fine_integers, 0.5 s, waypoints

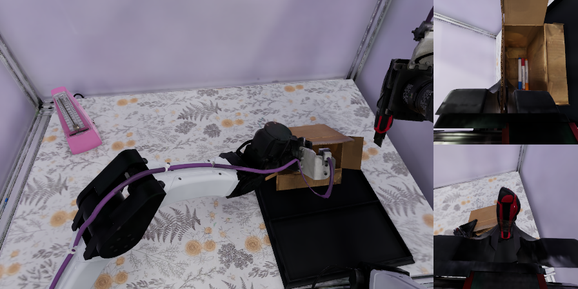R 303 -385 313, 84 -21 -50, -24 -97 1, 35. L 365 -237 140, 53 -79 -32, -52 -1 -85, 3. Camera -105 -3 718, 63 -5 -77, -9 -100 -1
30254,-38502,31256,25944,-3087,14979,3455,36538,-23654,13986,-12387,21554,-17818,265

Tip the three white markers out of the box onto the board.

30245,-38506,31264,25935,-3117,14986,0,37226,-23356,16360,-11901,20582,-18212,0
